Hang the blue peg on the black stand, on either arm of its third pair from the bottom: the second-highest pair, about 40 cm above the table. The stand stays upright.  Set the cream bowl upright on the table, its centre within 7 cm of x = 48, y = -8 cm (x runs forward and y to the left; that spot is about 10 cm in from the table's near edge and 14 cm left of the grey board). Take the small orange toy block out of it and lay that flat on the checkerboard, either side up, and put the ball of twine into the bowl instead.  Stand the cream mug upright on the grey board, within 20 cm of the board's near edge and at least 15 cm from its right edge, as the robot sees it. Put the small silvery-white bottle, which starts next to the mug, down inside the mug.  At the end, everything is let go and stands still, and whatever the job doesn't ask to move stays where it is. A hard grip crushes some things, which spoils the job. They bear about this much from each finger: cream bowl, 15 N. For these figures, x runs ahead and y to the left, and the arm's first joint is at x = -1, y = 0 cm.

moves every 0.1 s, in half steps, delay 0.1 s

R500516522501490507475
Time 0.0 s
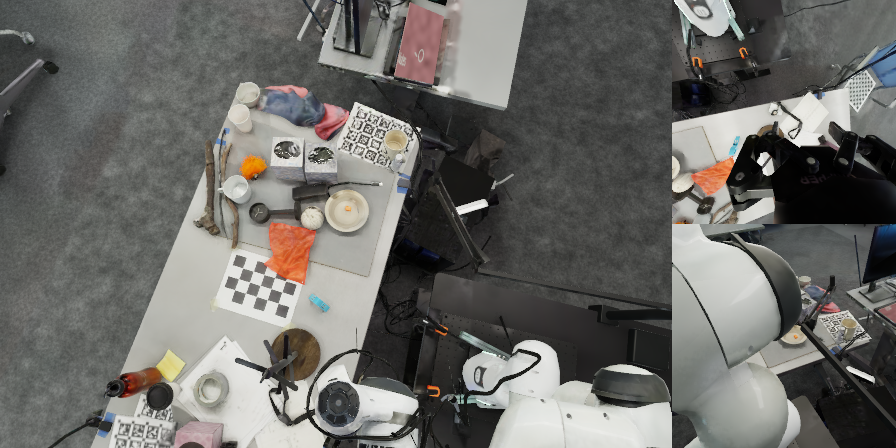C576 R512756195505596472456477413087e628677209

R497532544499482515475
R495564588498464530478
R496590624498452542488
R498606646498442551500
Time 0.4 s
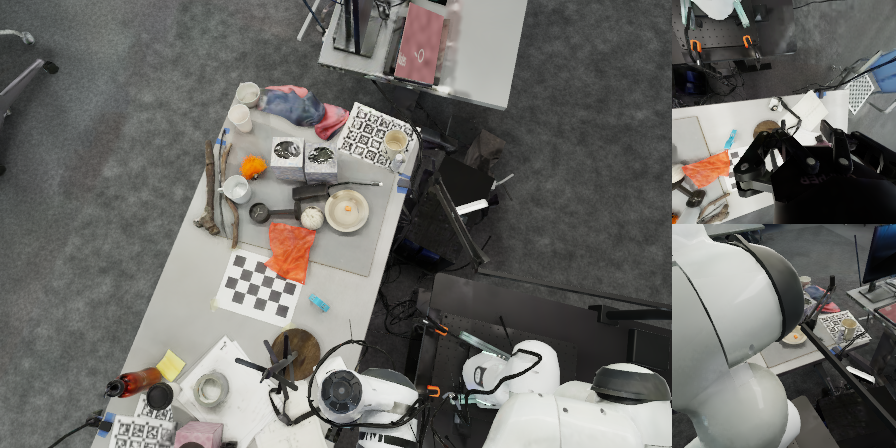C576 R510761201501596472468473409062e628677210

R502610650496438554500
R499608644495436556500
R493606639494436558500
R481602630495438556500
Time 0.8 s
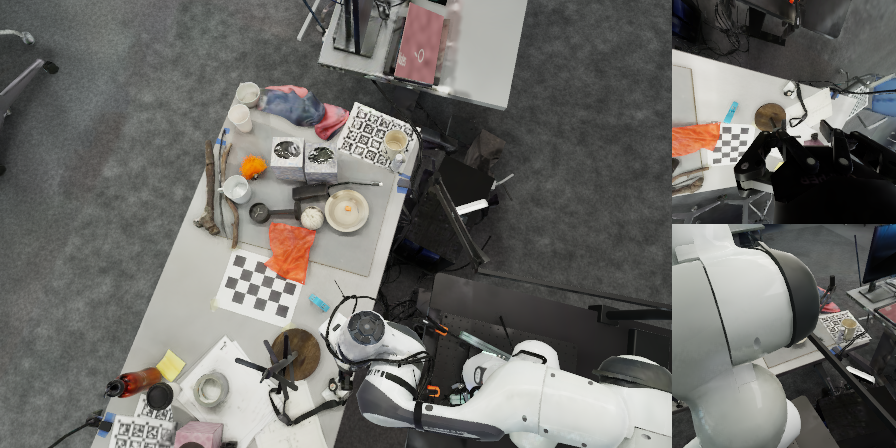C576 R510778224486594468504468405062e627677214

R479578595498454542500
R471578593499456540500
R471556564500466530500
R464562578499460536500
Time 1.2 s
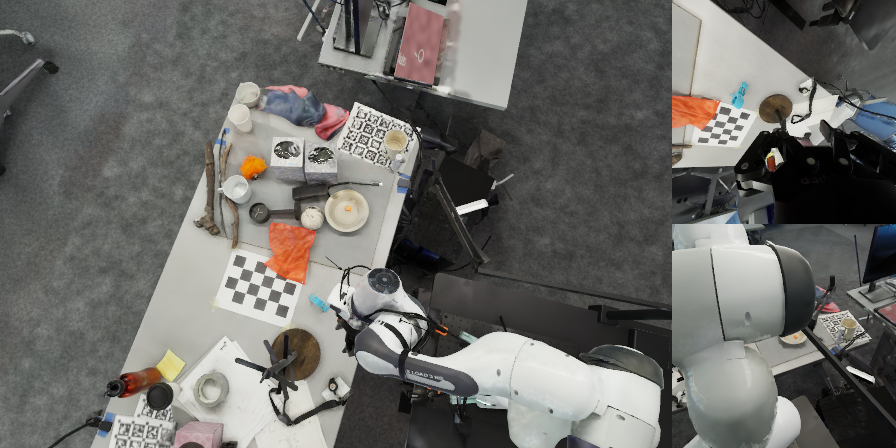C576 R509792241475588460537470412062e619678219

R463546566500470530500
R456562588501462537500
R463550571501470528500
R456568592499460536500
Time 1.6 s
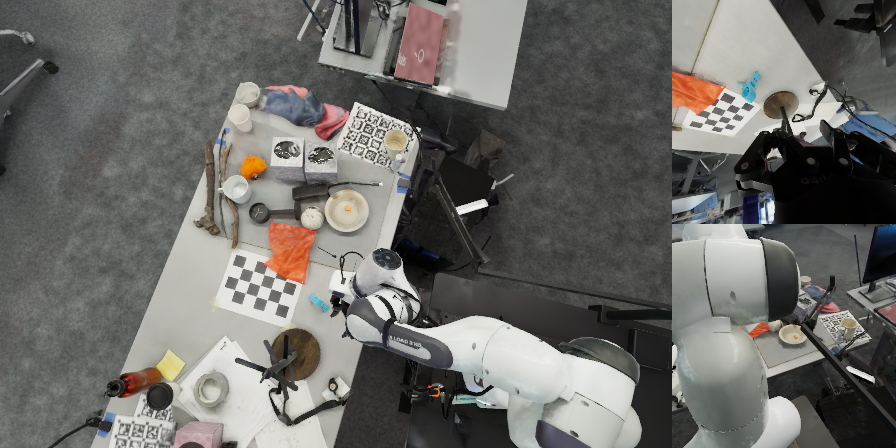C576 R506800251468584455554477419062e607680223

R450582612496450541500
R443592626495444547500
R442604637497444548500
R445590613497454539500
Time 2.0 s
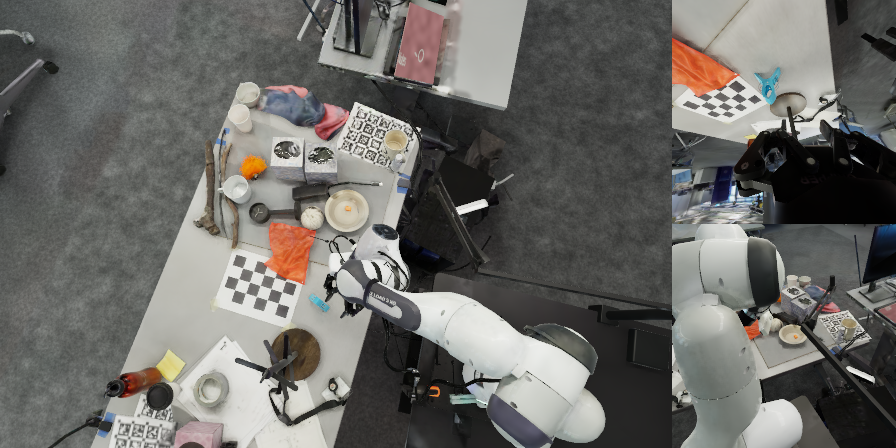C576 R503809263465577447573487433062e593686229

R448572586498462530500
R454540548498476521500
R459512522499484515500
R469494508499492511500
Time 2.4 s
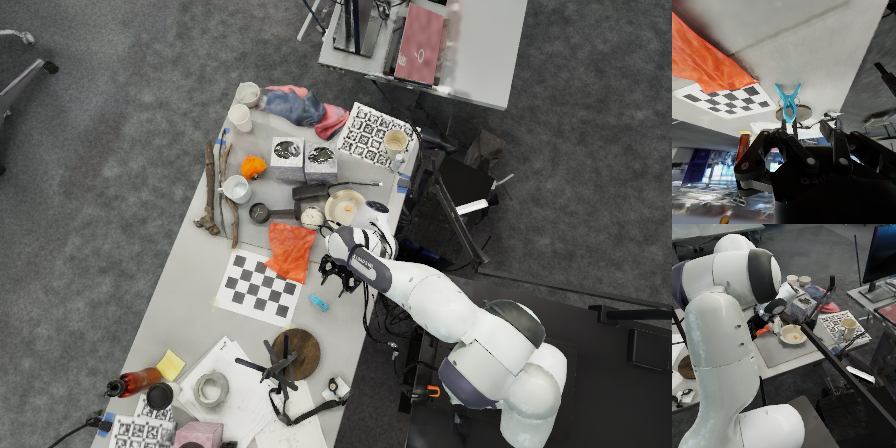C576 R499822276465572441584497446062e579698239

R476484503498496508500
R482482504498498508500
R486486504498498508500
R489490503499498506500
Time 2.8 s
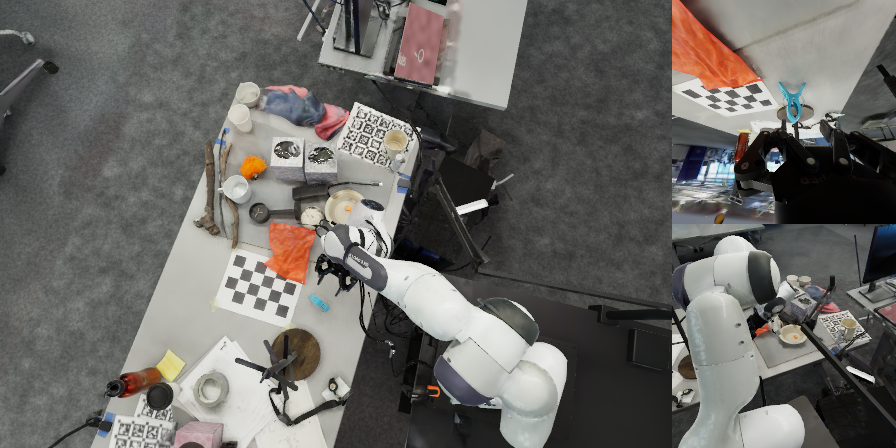C576 R497821276465572440585499448062e577700240

R495496502
hold
hold
hold
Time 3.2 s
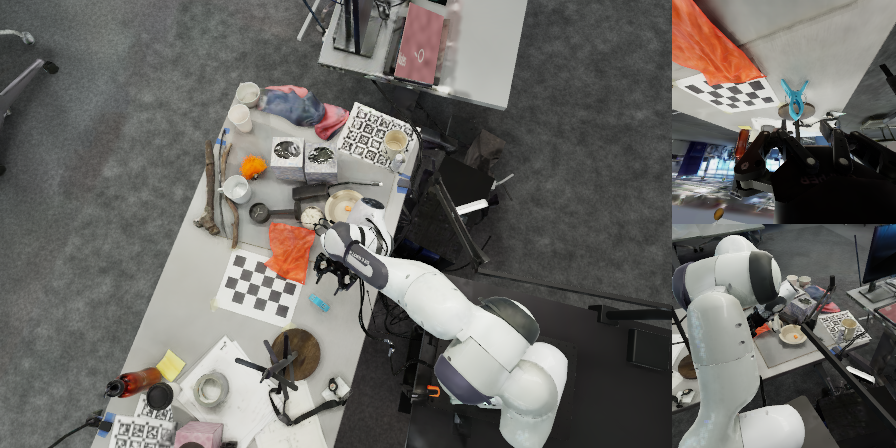C576 R496820277464571440586500448062e577700240

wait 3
R490514488500504500500
R481530476500508500500
R472548463500510500500
R470564457504512497500
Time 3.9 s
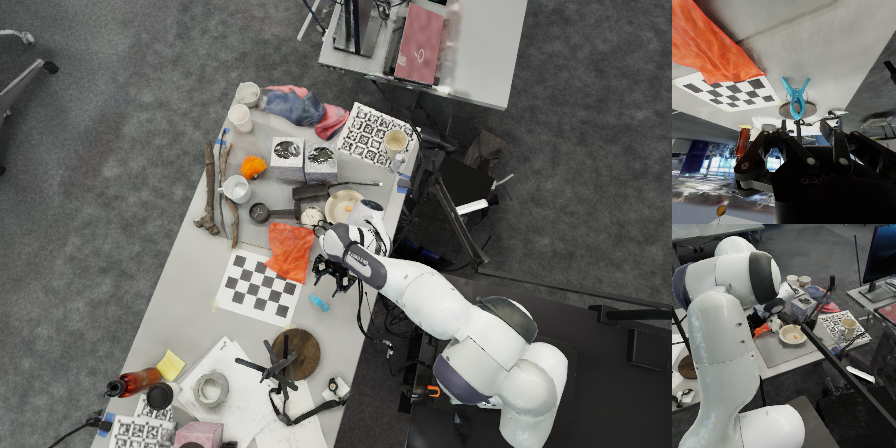C576 R493822274461569439585500447062e576701240

R474566455504510497500
R479564455505506496500
R484552462506504497500
R488544471506502497500
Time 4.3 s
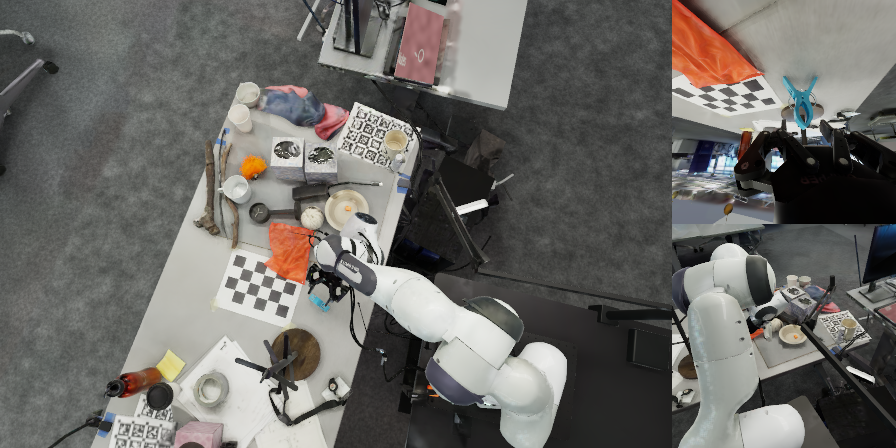C576 R488831267460569439583499444062e572704240

R495528484507502499500
R499516493507502499500
R502508501507502499500
R505506503505502498500
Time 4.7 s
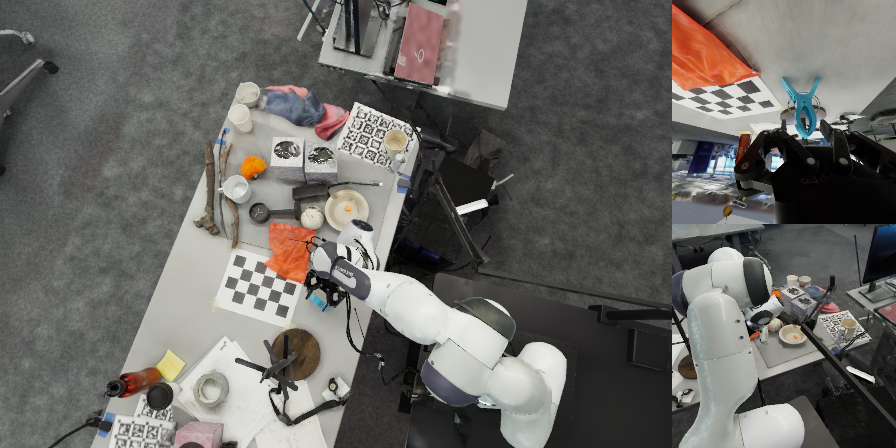C576 R487834265460569439583499444062e571705239

R505504503505502498500
R505504503505502498500
R504504500
R506502497
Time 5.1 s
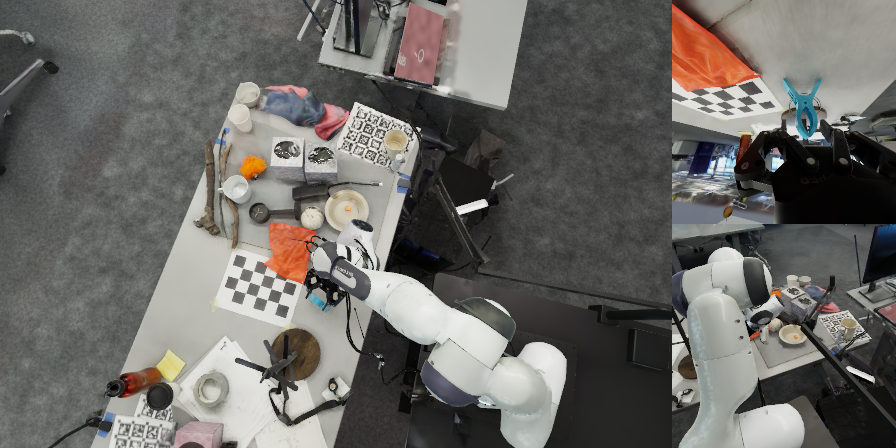C576 R487834266460570440583499444062e571705239

R505500494
R505498496
R505496498
R504492500
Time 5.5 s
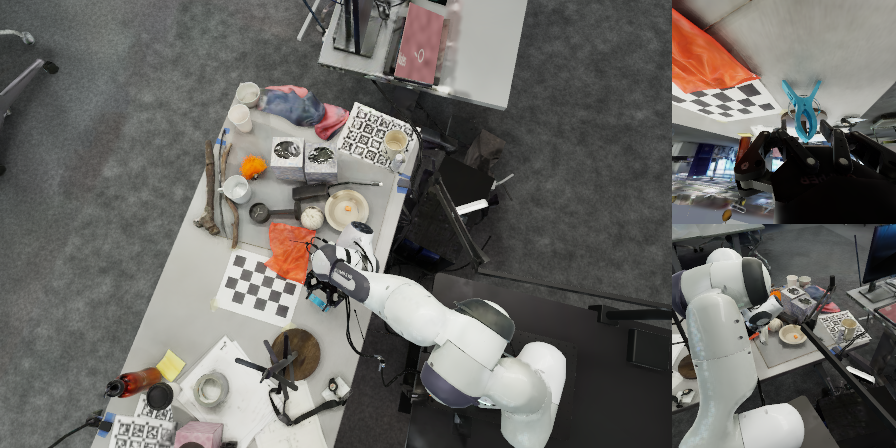C576 R487835265461571441583499444062e570705239

R504492502
R502492501
R501494498
R501496498
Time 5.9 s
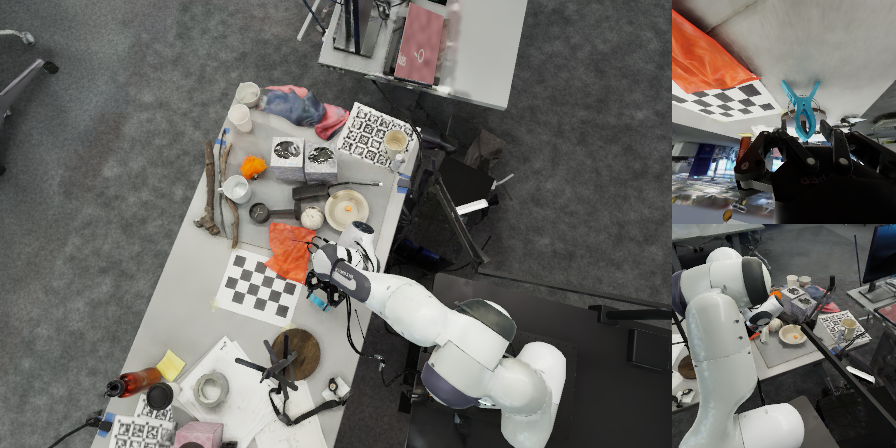C576 R488835265460571442582500443062e571705239

hold
hold
hold
hold
R500502500500500500460
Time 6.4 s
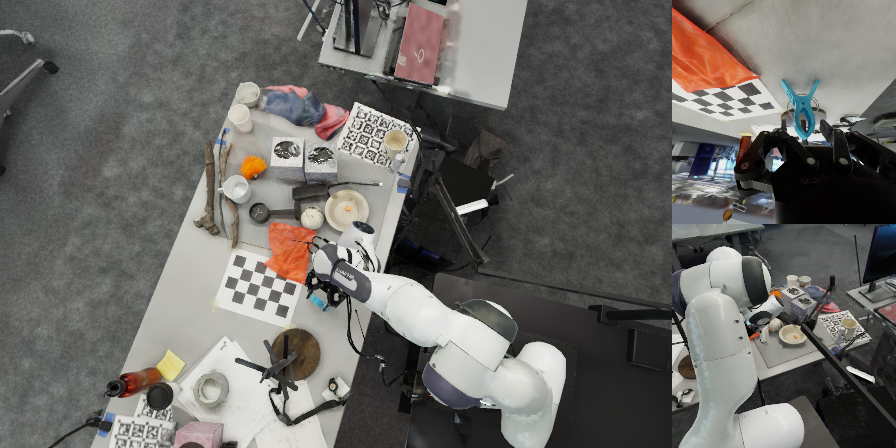C576 R488834265460571442582500443062e571704238

R500502500500500500460
R500502500500500500460
R498500499500500500460
R498500499500500500462
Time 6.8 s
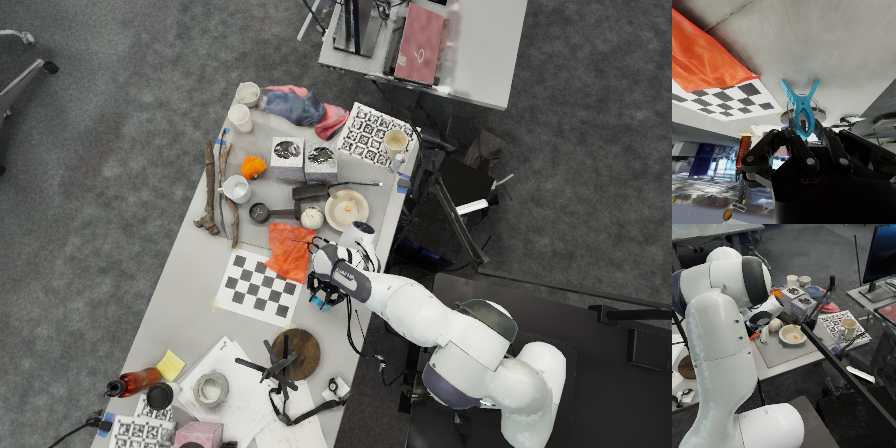C576 R488834265460571442582500443033e571704238

R498500499500500500467
R500500500500500500467
R499500502500500500467
R500476500498512499490
R502450501498522499490
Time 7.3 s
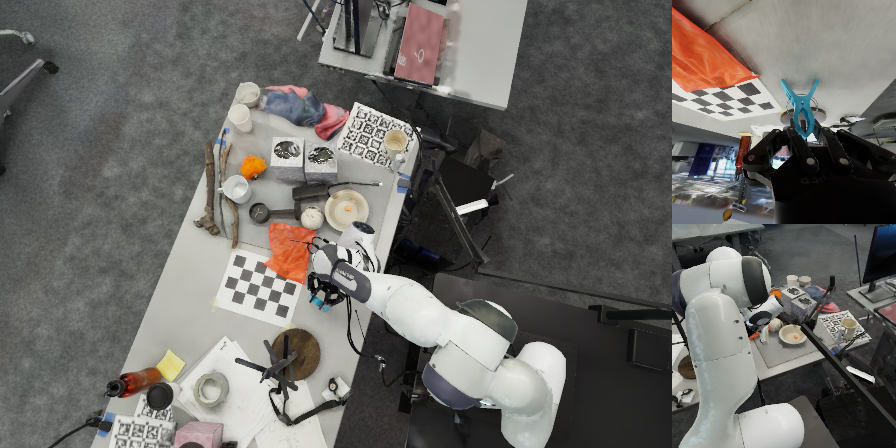C576 R488834265460571442582500443033e572703237

R506402492496546495490
R512358481494566495490
R519330456490580493490
R529318432489584494490
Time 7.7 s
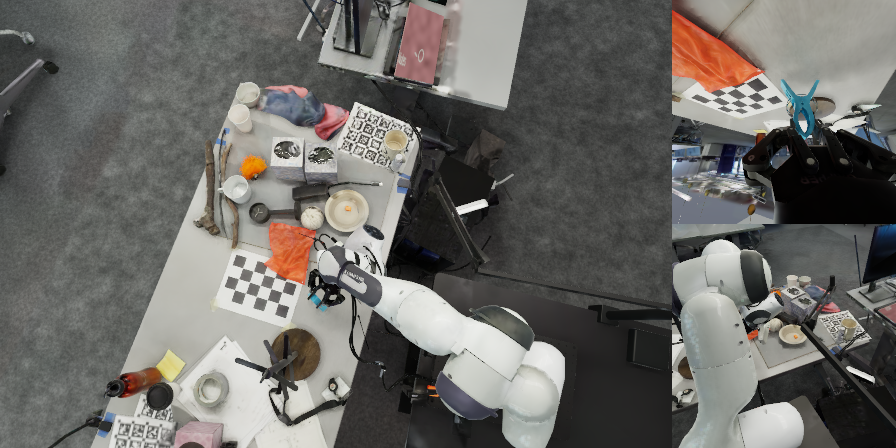C576 R486821266447570453565499424033e582694232

R539326401488586493490
R545340379488588493490
R547356360485586494490
R547368351487584495490
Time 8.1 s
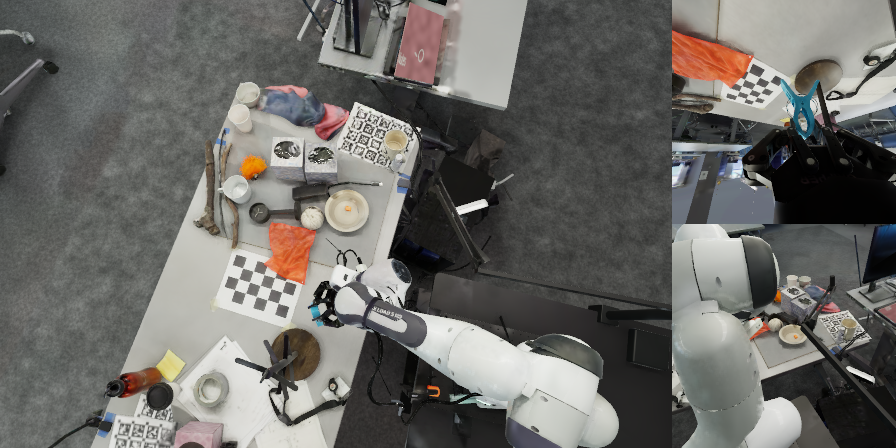C576 R488799252433571478526494404033e605681220

R544374351487582495490
R538394376488572496490
R523408404491560500490
R518410406490560511490
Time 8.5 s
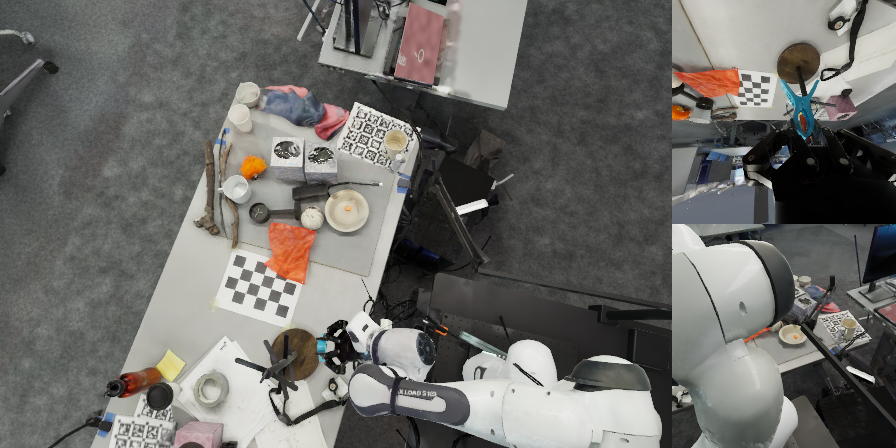C576 R494785233431573498493490401033e622677212

R508432437495546502490
R509420419492554498490e605576223
R506408403490564493490e636648133
R495384380487574491490e657716076
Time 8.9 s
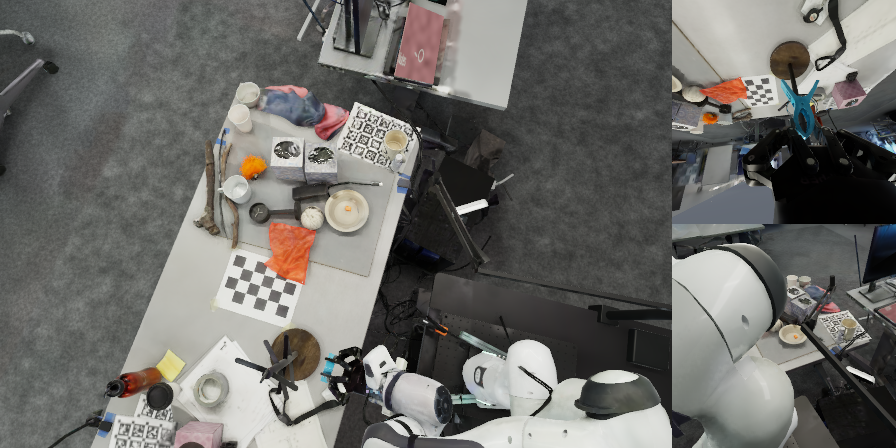C576 R500776223430570516466488407033e627677205

R481392373487562491490e658722084
R472390334481572488490e658774057
R469390305478584486490e650812050
R426394314476596485490e595816057
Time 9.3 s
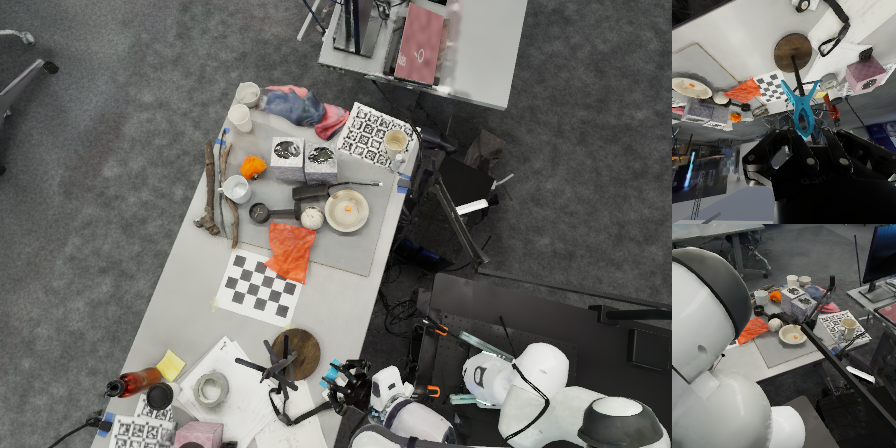C576 R501764217435569531445485418033e625680192

R385398331480606483490e534816078
R361418382483604476490e490806115
R347434435488604467490e451792163
R368448485491592457490e464770208
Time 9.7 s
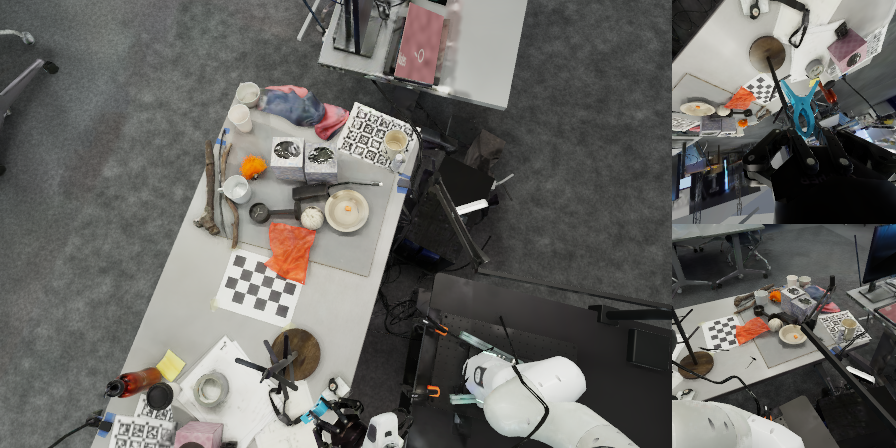C576 R490757200433565537432467434033e618686175

R398454519494578447490e487748245
R435448516495568441490e523730266
R454446501493562440490e546720275
R463446489494558438490e557718275
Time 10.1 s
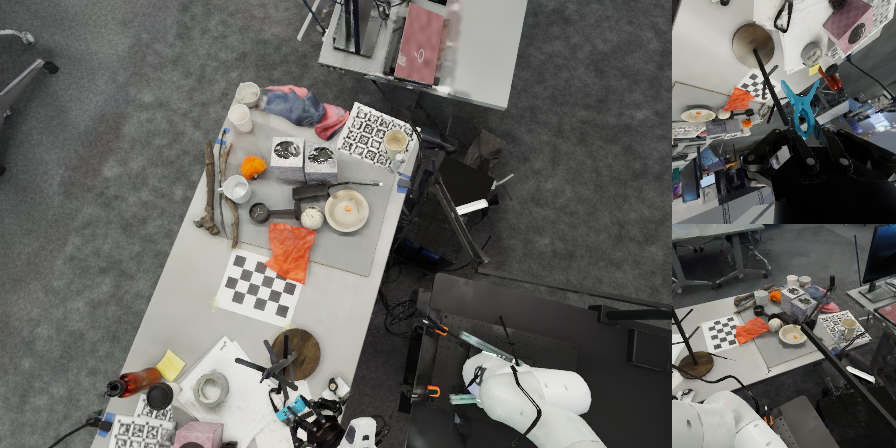C576 R481758204435563542427463442033e608691169

R466450482494556438490e563718273
R473456483495554436490e564718271
R482464491497554433490e567716273
R492474498499554429490e570716272
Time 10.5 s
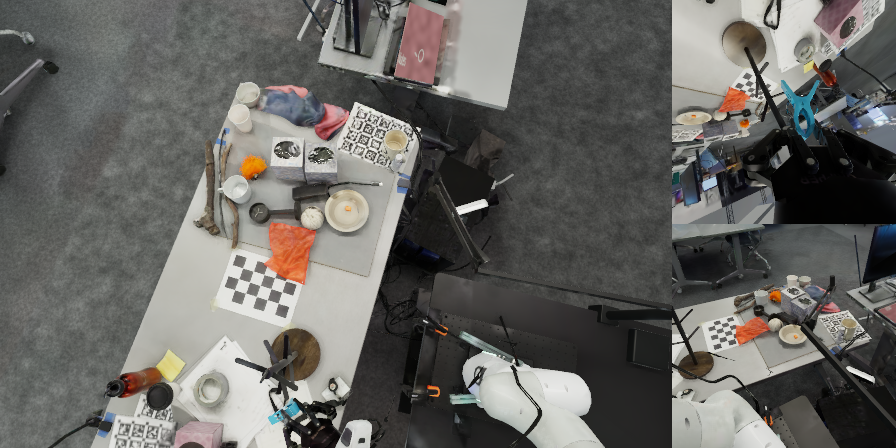C576 R477753202432561541429458444033e607691169

R498482504498552427490e573716272
R503488504499552425490e573716272
R505488503500552423490e575716271
R504488502502552424490e576716269
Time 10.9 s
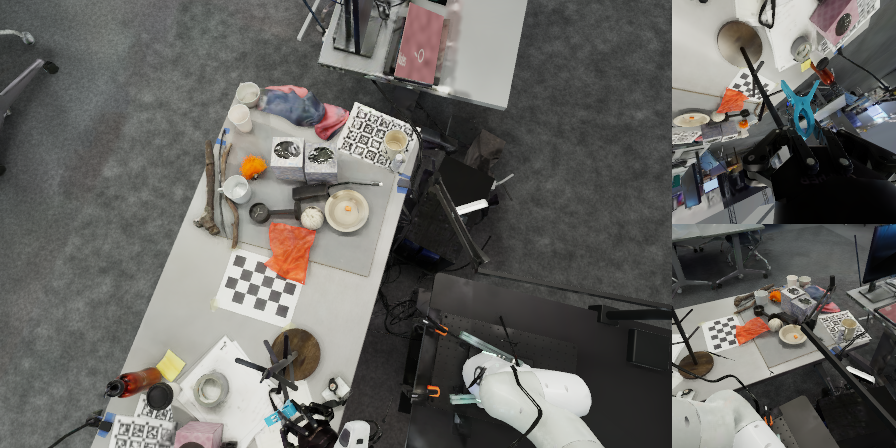C576 R477753202432561540429457445033e607691170

R504488502502550424490e574718268
R504488502503550425490e575718266
R503486504503550425490e576720264
R501486503503550425490e575720264
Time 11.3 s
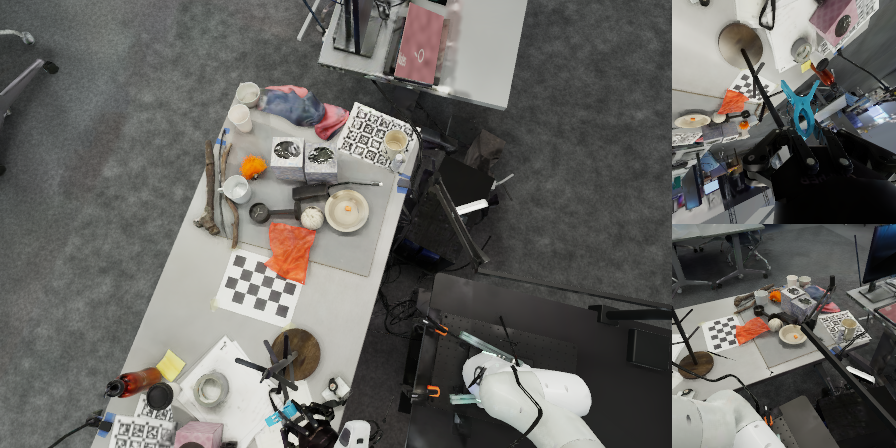C576 R477753202432562540428457445033e607691170

R501486503503550425490e575720262
R501486503503550425490e575720262
R501486503503550425490e575720264
R499486502502550427490e575720264
R497484501502550427490e575720264
R497482501502550427490e575720264
R496482500502550427490e575720264
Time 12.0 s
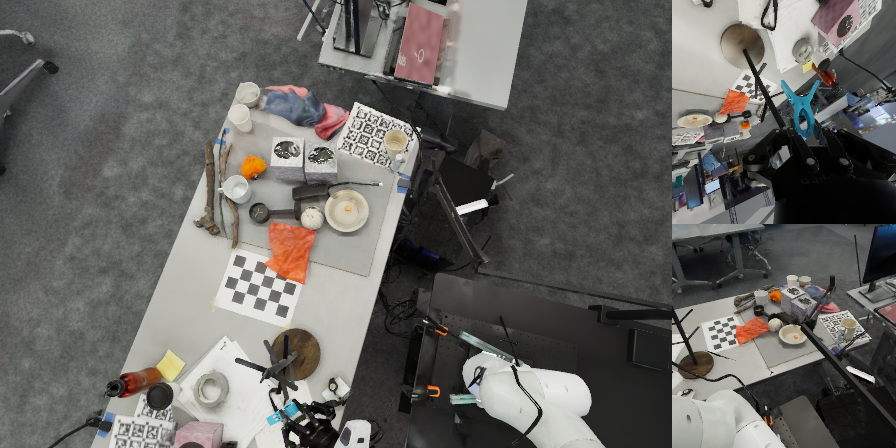C576 R478754202433562540428458445033e607690171

R496480500502550427490e575720264
R496480500504550428490e575720264
R495480502504550428490e575720264
R495480502504550428490e575720264
R494480503504550428490e575720264
R503498504502500501490e505500496
R501498498506496505490e518502487
R501496489510490515490e540506476
R498490474513482523490e564508464
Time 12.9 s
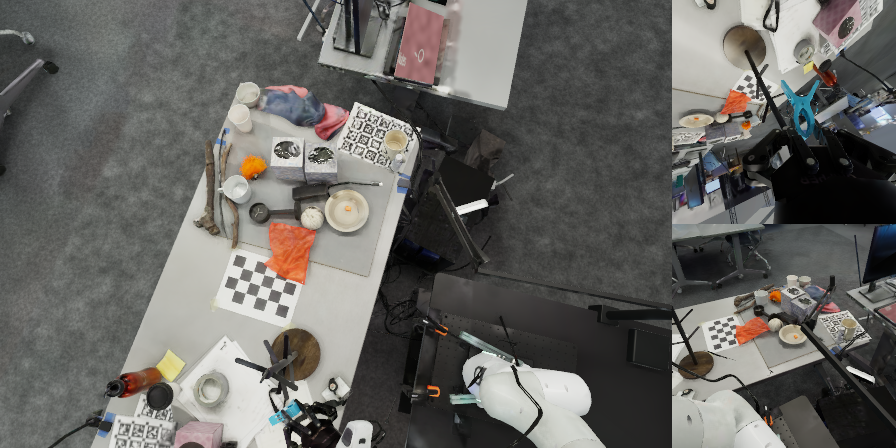C576 R480755202434563541427458445033e608690170

R486480454515470535490e588514453
R472472424512454542490e609520447
R469474396506442544490e625526446
R480478379499436540490e636530452
